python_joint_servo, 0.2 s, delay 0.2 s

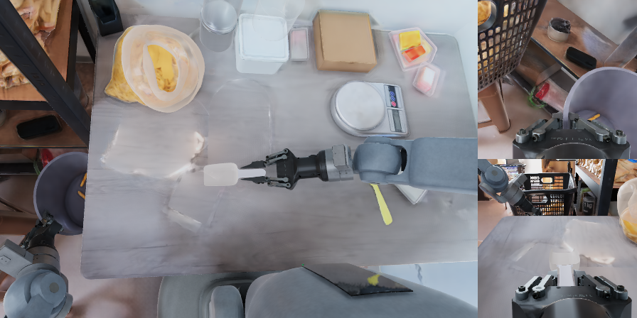R joints -157 -42 81 110 56 13 -12, 316 51 63, 1 88 -48, 100 -1 1, 24. L joints 125 -34 -45 -107 -96 -8 -21, 250 537 -96, 59 25 -77, 63 -74 24, 10. Camera 153 204 854, 24 -17 -96, -4 -99 16
right.servo_j([-2.745, -0.733, 1.408, 1.913, 0.970, 0.226, -0.211])
right.gripper.move(0.024)
left.servo_j([2.174, -0.592, -0.777, -1.861, -1.676, -0.137, -0.359])
left.gripper.move(0.010)

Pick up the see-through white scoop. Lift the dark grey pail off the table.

right.servo_j([-2.750, -0.706, 1.392, 1.921, 0.950, 0.257, -0.222])
right.gripper.move(0.000)
left.gripper.move(0.000)
